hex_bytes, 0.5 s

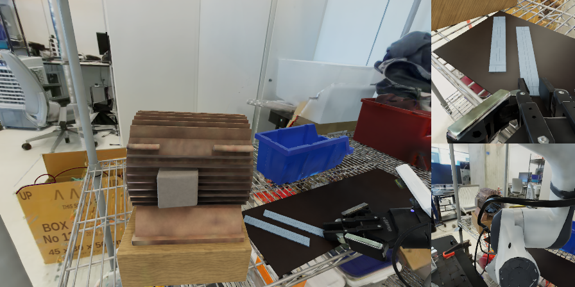R 275 347 338, -79 50 35, 40 0 92, 22. Camera 365, 3 42 91, 100 -7 0

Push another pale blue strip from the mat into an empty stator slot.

A9A8616EFA8D758978FFF
